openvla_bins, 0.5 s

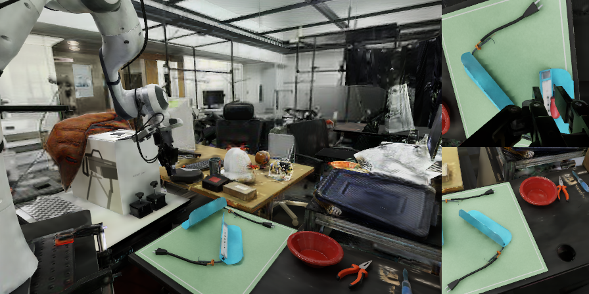R -191 99 910, 24 97 -9, -63 22 74, 22. Camera 552, -2 -97 -23

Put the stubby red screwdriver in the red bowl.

129 160 163 118 125 113 63
